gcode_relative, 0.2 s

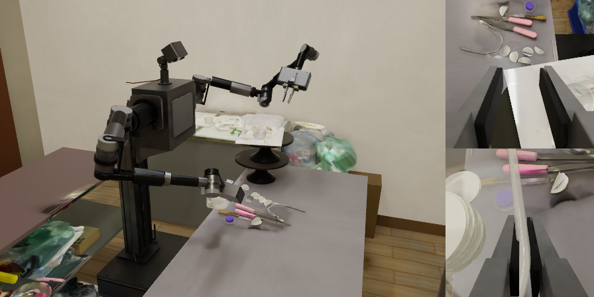R 438 -309 194, -3 72 -69, 99 -9 -13, 4. L 539 264 488, -16 -57 -80, -99 7 14, 22. Camera 910 -1675 941, -32 88 -34, 94 34 0

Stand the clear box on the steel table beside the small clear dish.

T1 G91 G1 X-11.5 Y-20.2 Z-5.5 A-0.3 B-0.3 C0.3 S0.4
T2 G91 G1 X0.0 Y0.0 Z0.0 A0.0 B0.0 C0.0 S22.4
